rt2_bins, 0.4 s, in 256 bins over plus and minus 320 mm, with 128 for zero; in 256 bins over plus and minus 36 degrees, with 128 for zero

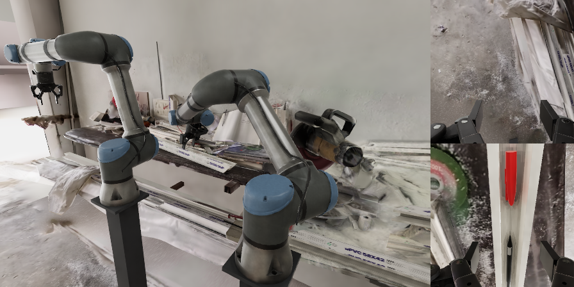R 526 385 72, 7 34 -94, -98 20 0, 67. L 79 980 342, 6 25 -97, 97 -26 0, 64. Camera -496 -484 501, 80 53 -29, 55 -84 0

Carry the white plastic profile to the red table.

0 128 128 121 128 128 128 62 128 128 128 128 128 128 69
